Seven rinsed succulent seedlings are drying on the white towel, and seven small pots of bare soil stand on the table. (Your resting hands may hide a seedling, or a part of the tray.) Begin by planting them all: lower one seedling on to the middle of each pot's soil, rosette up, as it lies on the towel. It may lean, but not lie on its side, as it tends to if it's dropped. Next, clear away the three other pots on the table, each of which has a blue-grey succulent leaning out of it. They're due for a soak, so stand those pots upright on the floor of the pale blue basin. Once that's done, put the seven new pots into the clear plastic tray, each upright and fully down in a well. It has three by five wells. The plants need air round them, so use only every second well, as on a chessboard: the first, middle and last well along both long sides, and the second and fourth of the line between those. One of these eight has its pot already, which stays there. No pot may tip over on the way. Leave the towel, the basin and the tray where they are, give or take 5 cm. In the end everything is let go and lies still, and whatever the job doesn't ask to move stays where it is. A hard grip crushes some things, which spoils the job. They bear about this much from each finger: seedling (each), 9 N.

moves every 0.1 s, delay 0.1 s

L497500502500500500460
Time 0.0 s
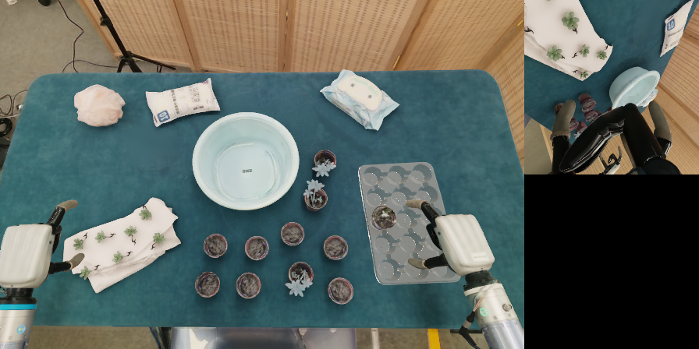C568 R573676288435573524497466594102e612598216 L406664288555570545502445584095e380599206

L493500505499500500460
L486507509494500503474
L482514513489501505489
L486522510485501506500
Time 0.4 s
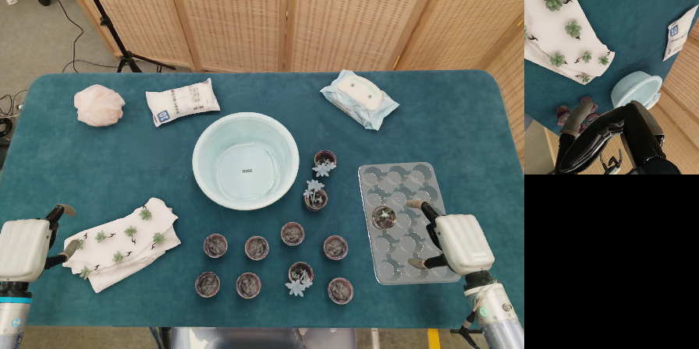C568 R573676288435573524497466594102e612598216 L402666291554574541503450587047e381596208

L490527506483501507500
L496531503482501506500
L497530503483501507500
L499531501482501507500
